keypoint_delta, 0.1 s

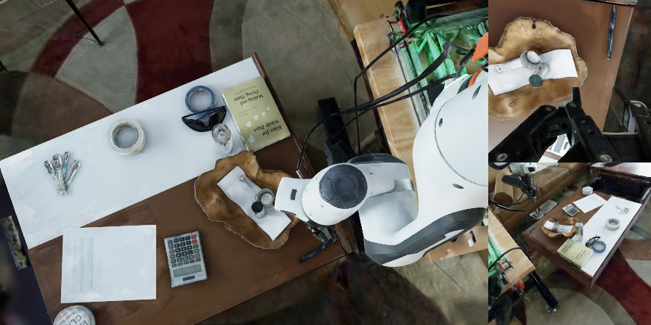R 142 968 68, -2 100 -7, 50 -5 -87, 37. Camera 1271, 0 98 20, 100 0 0

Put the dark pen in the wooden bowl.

R511582447502498513507502506
